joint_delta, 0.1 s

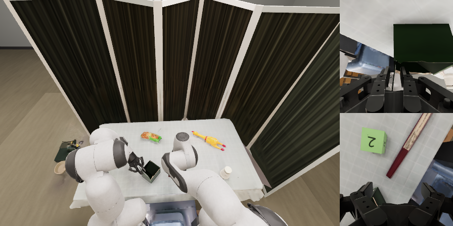R joints -5 -29 39 -154 23 128 31, 319 -38 212, 0 0 -100, -87 -49 0, 85. L joints 20 13 -5 -140 -29 104 -64, 310 216 105, -49 -64 -59, 81 -59 -3, 20. Camera -107 33 1150, 70 0 -72, 2 -100 3

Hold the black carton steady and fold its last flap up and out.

L495496498497514513498501
